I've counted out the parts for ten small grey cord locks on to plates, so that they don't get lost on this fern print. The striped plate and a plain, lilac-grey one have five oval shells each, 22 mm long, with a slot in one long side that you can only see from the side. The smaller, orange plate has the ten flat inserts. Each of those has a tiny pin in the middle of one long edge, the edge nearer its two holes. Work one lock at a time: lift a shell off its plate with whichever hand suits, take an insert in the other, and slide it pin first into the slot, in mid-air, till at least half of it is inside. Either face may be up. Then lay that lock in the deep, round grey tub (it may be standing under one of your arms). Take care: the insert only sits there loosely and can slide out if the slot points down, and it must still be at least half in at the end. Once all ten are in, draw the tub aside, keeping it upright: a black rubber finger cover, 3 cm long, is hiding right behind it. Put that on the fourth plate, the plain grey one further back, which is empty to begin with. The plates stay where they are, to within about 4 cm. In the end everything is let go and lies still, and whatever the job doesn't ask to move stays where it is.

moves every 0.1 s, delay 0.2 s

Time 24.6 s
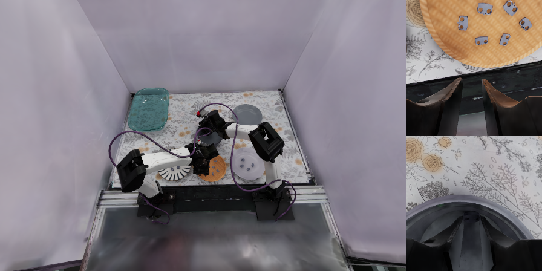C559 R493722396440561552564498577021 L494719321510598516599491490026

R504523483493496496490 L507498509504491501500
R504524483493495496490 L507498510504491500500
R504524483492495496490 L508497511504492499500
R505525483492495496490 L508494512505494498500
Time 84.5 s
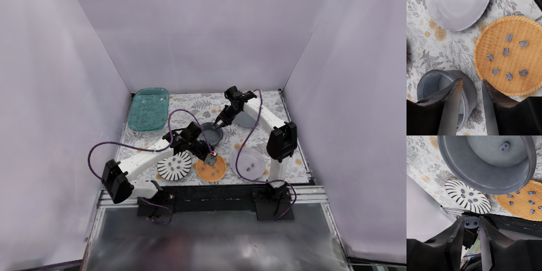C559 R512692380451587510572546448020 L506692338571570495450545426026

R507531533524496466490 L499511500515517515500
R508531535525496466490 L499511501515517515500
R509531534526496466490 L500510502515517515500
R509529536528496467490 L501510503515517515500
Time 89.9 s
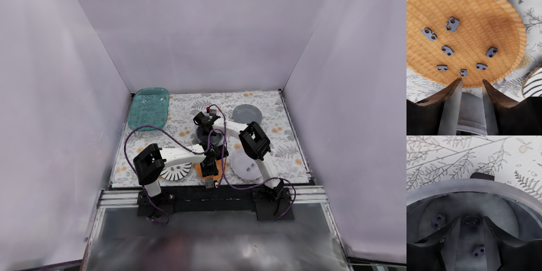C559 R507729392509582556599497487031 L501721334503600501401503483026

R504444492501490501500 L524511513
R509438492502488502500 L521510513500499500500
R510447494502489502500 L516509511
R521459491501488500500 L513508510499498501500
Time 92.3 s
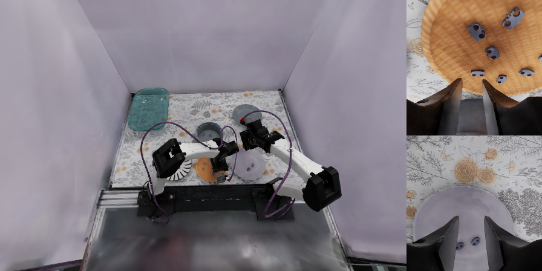C559 R555709358479583551592499539033 L514728342503600501402503482026

R508520469501489501500
R505521472501491502500
R502520475501493502500
R500521478500494502500
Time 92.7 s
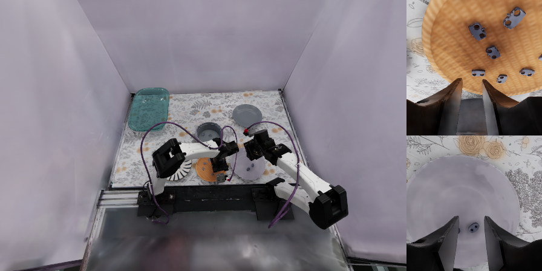C559 R559714349474582550588499547033 L514728342503600501402503482026

R498516484500495502500
R495514489499496501500
R492512492499496500500
R492512493499497500500
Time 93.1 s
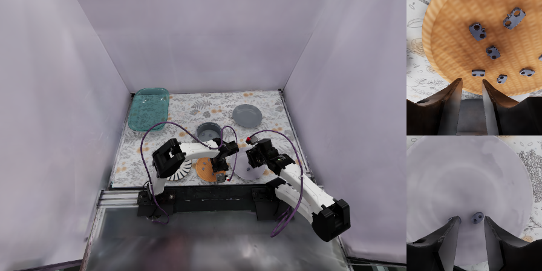C559 R561720341471581551586499550033 L514728342503600501402503482026

R494511495
R495509498
R495507499499502500500
R495507499
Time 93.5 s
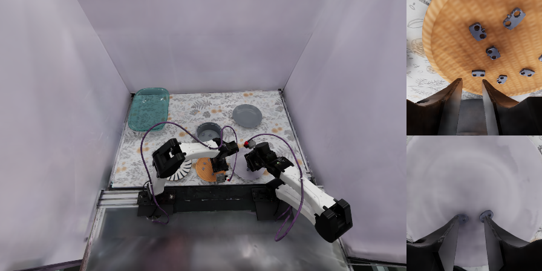C559 R560724337469582549584500555033 L514728342503600501402503482026

R496508499
R497506500
R499504501
R499501503
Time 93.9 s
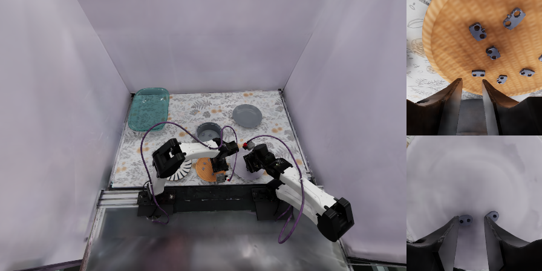C559 R559726336468582549584500555033 L514728342503600501402503482026

R499501503
R499501502
R499501502
R499501502
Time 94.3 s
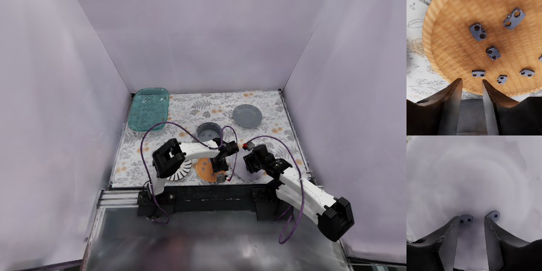C559 R559726336469582549584500554033 L514728342503600501402503482026

R499501501
hold
hold
hold
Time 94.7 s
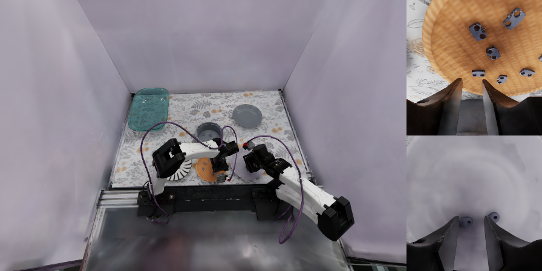C559 R558726337469581549585500553033 L514728342503600501402503482026

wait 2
R496500499498499500500 L498502499500499501500
R492500498496499500500 L496504498499499502500
R492499498496499500500 L496504498
R494498500497500500500 L496505498
R496495503499501501500 L496506498499499502500
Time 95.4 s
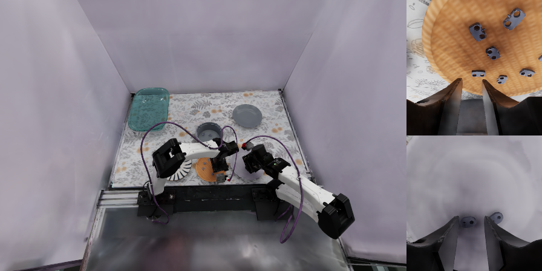C559 R558727336469583547584501554033 L514728342503600501402503482026

R497495504500501500500 L496507498
R498497503499500499500 L496509498499499503500
R498499503498500498500 L496509498499499503500
R498498503498500498500 L495509497499499503500
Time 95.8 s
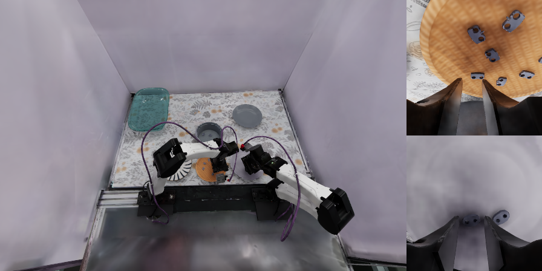C559 R558730334472586542584502554033 L514729342502600500402502482026

R498497503 L497505498
R499497502 L498503499
R499496501 L498502499
R500496501 L498502499
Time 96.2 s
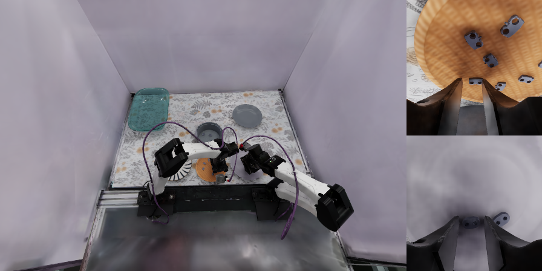C559 R557730334473587541584501554033 L514731341500600499402500481026

R500496501 L498502499
R499496501 L498502499
R499496501 L498502499
R500496500 L498502499
R500497500 L498502499
R500498499 L498502499
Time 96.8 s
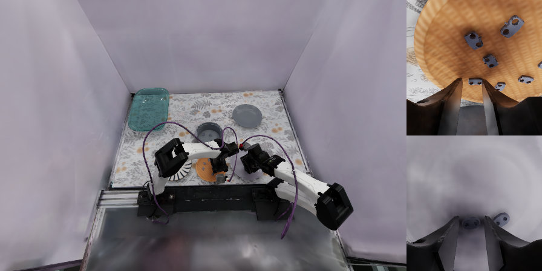C559 R557731335474588540584501554033 L514731341500600499402500481026

L498502499
L498501499
R499498501 L498501499
R499498502 L498501499
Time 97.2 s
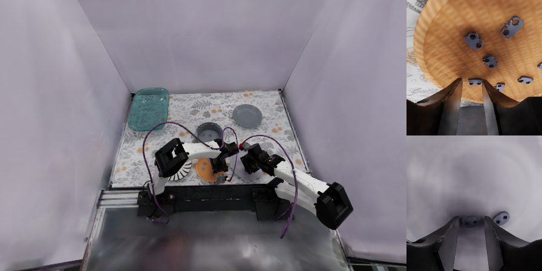C559 R558731334474589539584501554033 L513731341500600499402500480026

R499498502 L498501499
R499499501 L498501499
hold
hold
